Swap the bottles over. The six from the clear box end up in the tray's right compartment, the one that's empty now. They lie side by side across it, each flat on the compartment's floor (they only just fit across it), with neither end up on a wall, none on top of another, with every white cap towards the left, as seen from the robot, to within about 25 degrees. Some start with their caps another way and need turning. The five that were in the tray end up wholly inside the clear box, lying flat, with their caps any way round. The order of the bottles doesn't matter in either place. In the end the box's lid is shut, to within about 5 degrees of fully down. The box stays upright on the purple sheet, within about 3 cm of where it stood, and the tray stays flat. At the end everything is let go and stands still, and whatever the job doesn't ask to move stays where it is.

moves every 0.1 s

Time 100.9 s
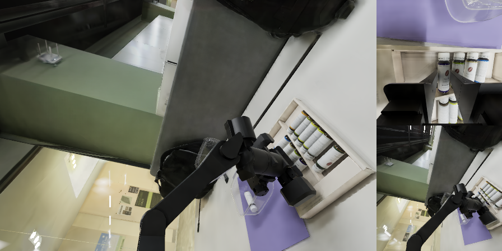C508 R439593342484594529515473595022

R499501500500500500489
R499501499500500500494
R500500500500500500489
R500500500500500500494
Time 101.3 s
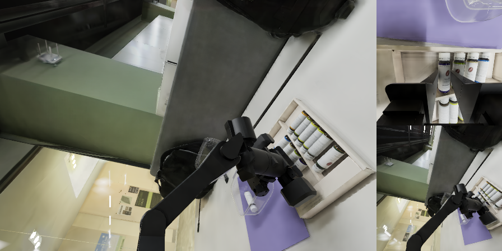C508 R439593342484594529515473595020

R500500500500500500494
R500500500500500500494
R501500500500500500504
R500495499
R499490499
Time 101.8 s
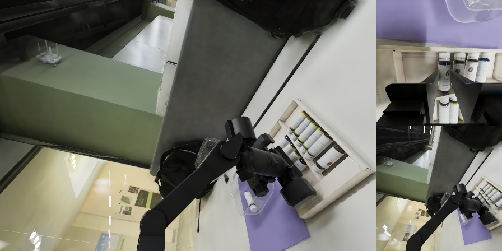C508 R439593342484594529515474595020

R499481498
R500476497
R493469506499513499500
R485467513496527499500
